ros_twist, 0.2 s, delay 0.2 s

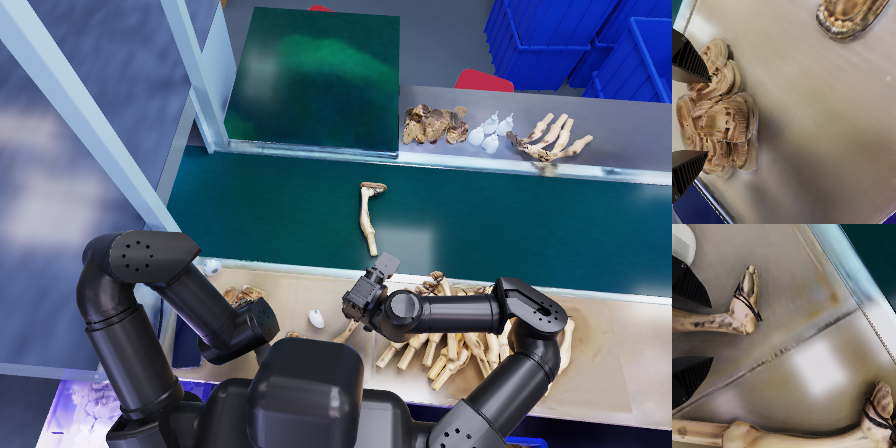R 299 -89 74, 0 1 -100, -51 -86 -1, 40. L 283 216 64, 30 30 -90, -61 79 6, 57. Camera -5 -37 1158, 47 2 -88, 8 -100 2

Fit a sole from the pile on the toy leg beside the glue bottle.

right_twist: {linear: {x: -0.011, y: 0.030, z: -0.004}, angular: {x: -0.01, y: -0.01, z: 0.00}}
right_gripper: {position: 0.039}
left_twist: {linear: {x: 0.000, y: 0.000, z: 0.000}, angular: {x: 0.00, y: 0.00, z: 0.00}}
left_gripper: {position: 0.057}
